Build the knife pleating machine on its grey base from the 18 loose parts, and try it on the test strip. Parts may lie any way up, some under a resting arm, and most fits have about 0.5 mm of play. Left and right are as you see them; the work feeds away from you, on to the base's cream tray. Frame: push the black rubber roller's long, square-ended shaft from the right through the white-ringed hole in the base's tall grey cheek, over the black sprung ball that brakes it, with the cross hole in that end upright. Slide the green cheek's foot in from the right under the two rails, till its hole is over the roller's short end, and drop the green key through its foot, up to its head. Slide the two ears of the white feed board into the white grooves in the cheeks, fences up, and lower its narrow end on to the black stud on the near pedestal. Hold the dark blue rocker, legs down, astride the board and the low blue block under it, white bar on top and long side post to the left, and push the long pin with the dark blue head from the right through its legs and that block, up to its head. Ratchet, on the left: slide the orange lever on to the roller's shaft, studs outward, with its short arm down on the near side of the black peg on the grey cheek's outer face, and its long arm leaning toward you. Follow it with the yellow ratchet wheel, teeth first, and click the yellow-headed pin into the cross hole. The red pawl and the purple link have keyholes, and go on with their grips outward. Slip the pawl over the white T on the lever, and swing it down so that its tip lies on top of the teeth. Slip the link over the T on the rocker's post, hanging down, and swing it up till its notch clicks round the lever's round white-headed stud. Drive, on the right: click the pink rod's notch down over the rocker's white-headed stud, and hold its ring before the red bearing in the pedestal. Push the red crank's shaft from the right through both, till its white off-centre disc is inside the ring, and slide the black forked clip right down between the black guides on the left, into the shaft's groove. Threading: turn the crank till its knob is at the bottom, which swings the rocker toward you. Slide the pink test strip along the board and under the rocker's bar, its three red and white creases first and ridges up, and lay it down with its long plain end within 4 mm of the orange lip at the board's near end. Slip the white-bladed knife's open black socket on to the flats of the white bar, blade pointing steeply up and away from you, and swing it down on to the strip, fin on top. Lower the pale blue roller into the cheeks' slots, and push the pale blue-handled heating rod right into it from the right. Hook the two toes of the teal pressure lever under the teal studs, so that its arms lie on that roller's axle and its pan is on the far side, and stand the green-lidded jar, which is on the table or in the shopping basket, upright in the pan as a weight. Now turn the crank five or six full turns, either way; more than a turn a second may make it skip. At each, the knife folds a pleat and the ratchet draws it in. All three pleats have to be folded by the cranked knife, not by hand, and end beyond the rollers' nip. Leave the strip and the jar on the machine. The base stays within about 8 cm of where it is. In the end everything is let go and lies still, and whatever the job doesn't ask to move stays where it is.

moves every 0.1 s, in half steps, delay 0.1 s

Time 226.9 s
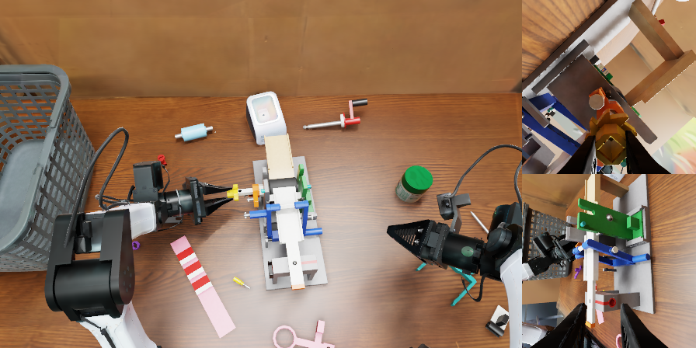C560 R558668316425547546554584503026 L477692349593525529493437578020

hold
L508502502
L512500501
L518500501
L520500501
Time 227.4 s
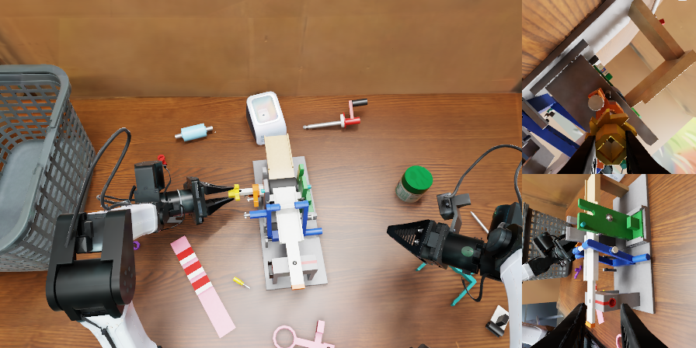C560 R558668316425547546554584503026 L478692349592525529492437577020

L522500501496500500490
L522500501
L516500499
L516500499
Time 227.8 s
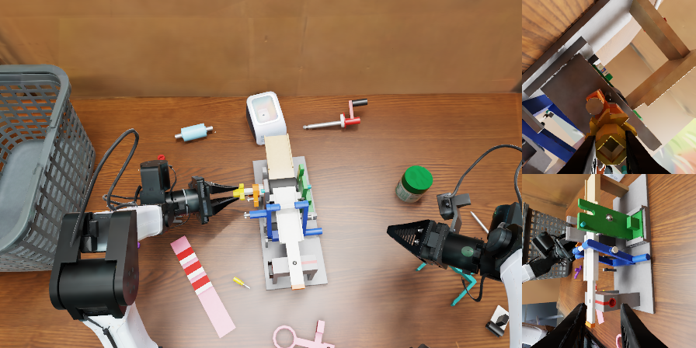C560 R558668316425547546554584503026 L482692350592525529493438578020

L516500499
L512500499
L508500500
hold
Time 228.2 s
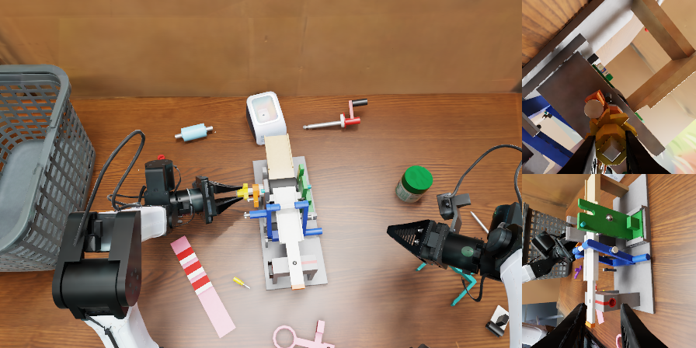C560 R558668316425547546554584503026 L483692350592525529493438578020

hold
hold
hold
L508500500
L512500499
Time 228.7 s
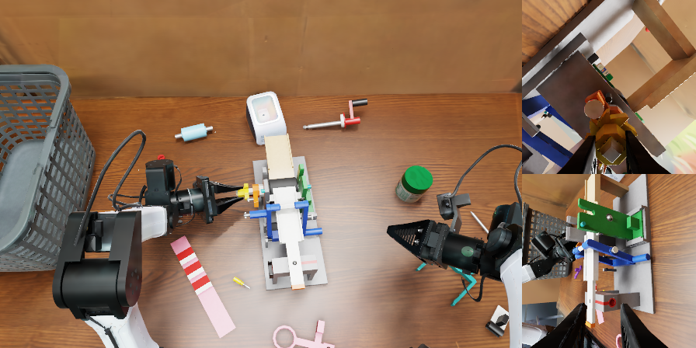C560 R558668316425547546554584503026 L484692350592525529492438578020

L512500499
L514500499
L516500499
L514500497
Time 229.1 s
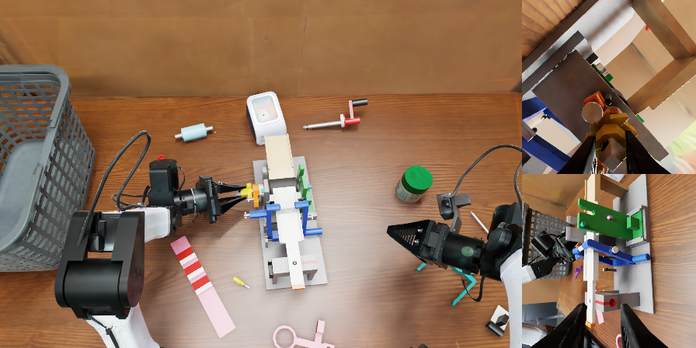C560 R558668316425547546554584503026 L486692350592525529493438578020

L510500497
L508500498
L508500498
L508500498
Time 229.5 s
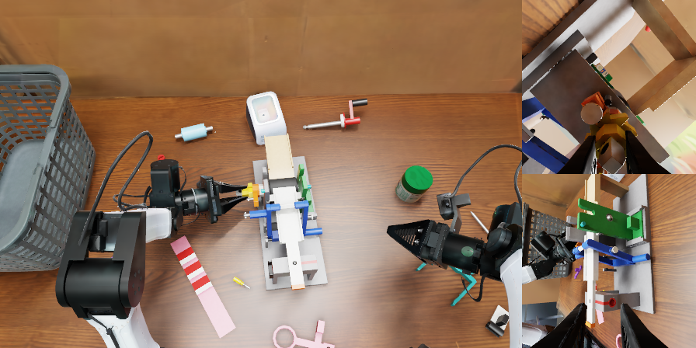C560 R558668316425547546554584503026 L486692350592525530492438578020

L508500498
L508500498
L508500498
L508500498
L506500500500502498514
L502500500500500500510
L500500500500500500506
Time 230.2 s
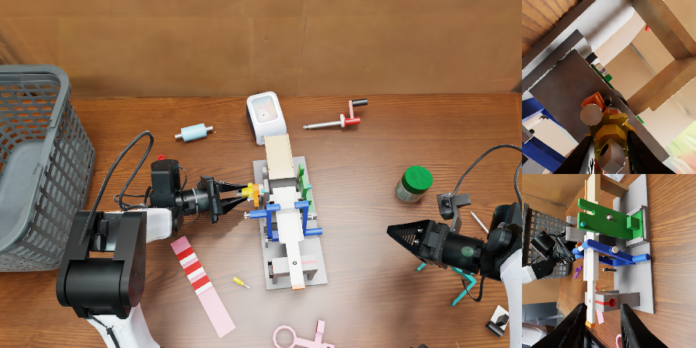C560 R558668316425547546554584503026 L486692350592525530492438578031

hold
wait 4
L484494495
L468492492
L458482492
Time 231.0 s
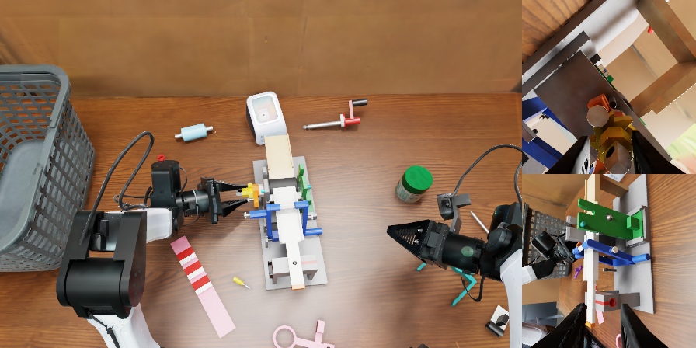C560 R558668316425547546554584503026 L486693349592527528492441580030

L449474491510500497500
L449472489512500497500
L453470488512502497500
L471466474505502510500
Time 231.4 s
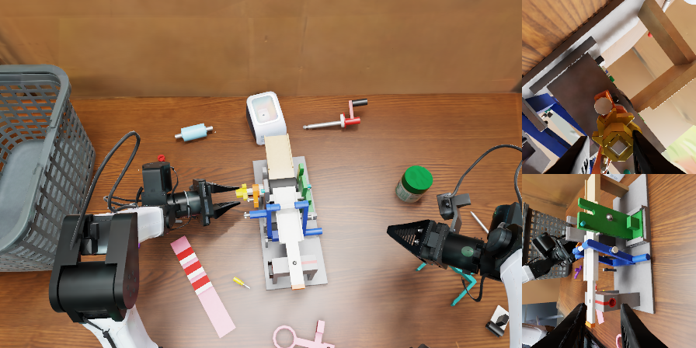C560 R558668316425547546554584503026 L480693348591528529492442581031

L488460461497500520500
L495460440496500530500
L497466436496502536500
L489468443502504544500
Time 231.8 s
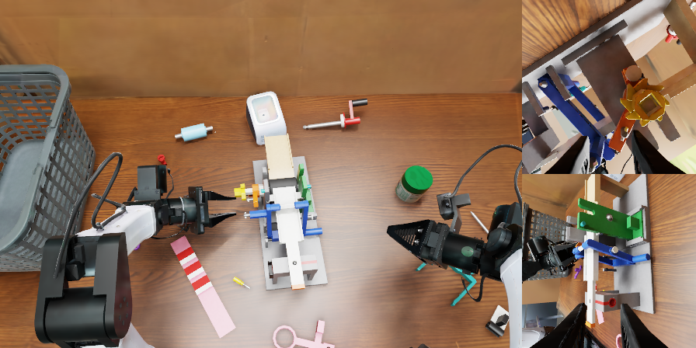C560 R558668316425547546554584503026 L480689336588542521499456590031

L483474445504506546500
L481482451507510548500
L480486457507512548500
L478488465509514548500
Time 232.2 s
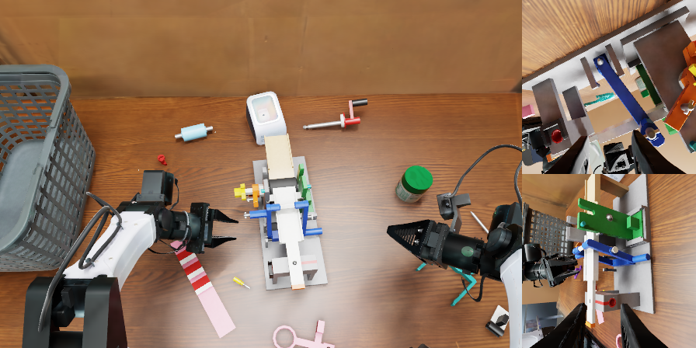C560 R558668316425547546554584503026 L481688322578561508514469594031

L476490471508516546500
L477494479508518546500
L477498485506520546500
L475500491506520544500
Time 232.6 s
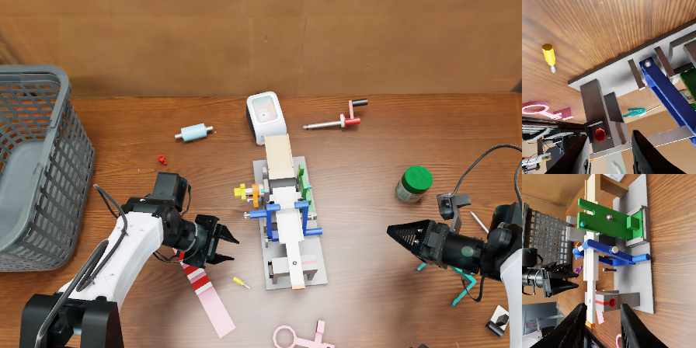C560 R558668316425547546554584503026 L481690312564577494531481593031

L476502495506520544500
L474510497506522544500
L472516496504522544500
L472526503504518536500
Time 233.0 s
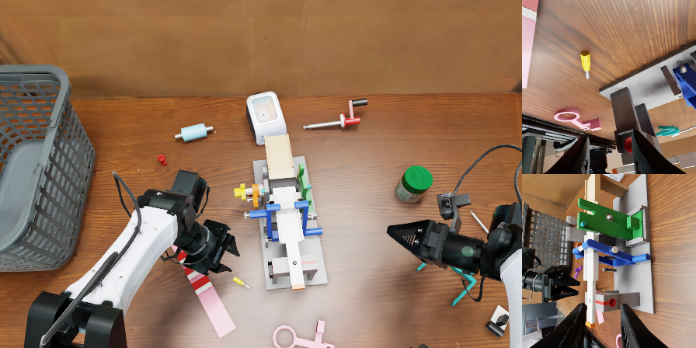C560 R558668316425547546554584503026 L480692306545588483546493588031

L473528513507512526500
L477526519509508518500
L481520517509506514500
L483518513507504512500
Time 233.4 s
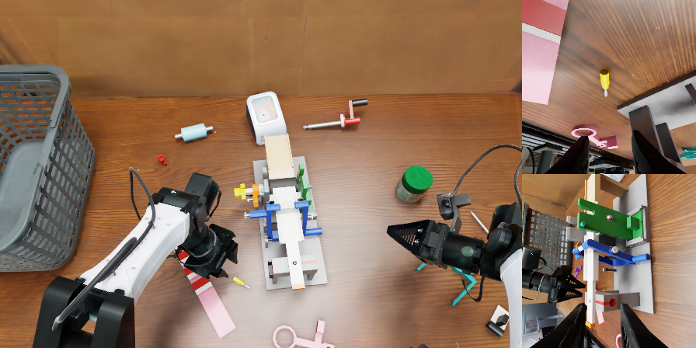C560 R558668316425547546554584503026 L478696306536591481551498586031

L482520507505504510500
L482522505505502510500
L484522503502504508500
L484520503502504508500
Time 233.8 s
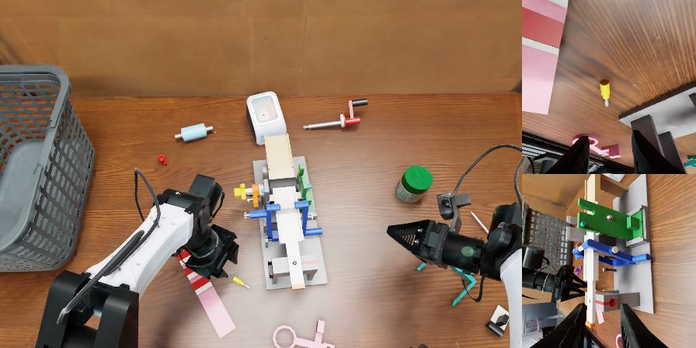C560 R558668316425547546554584503026 L478699306533592481553499585031

L484514505502502508500
L486508505504502506500
L486504507504500504500
L486504507
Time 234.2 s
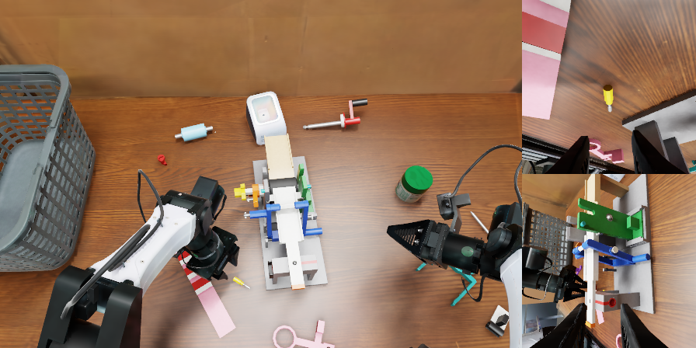C560 R558668316425547546554584503026 L477700306532593480554500584031

L486504509
L486502509
L488502507
L490502505
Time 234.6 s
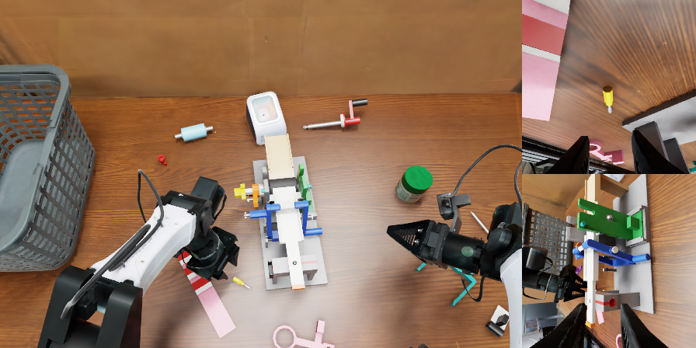C560 R558668316425547546554584503026 L477701306531593480554500584031

L492500504
L494500504
hold
hold
